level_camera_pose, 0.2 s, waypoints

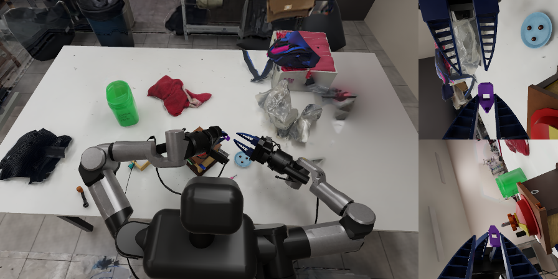R 118 835 559, -83 -7 55, -27 92 -29, 33. L 59 829 566, 63 55 55, -44 84 -34, 19. Camera 1051, 0 83 55, 100 0 0
R530709390417493555473592471033 L515707391563555555456584466019

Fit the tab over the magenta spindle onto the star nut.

R529709390417493556471591469034 L515707393563554556458584466000
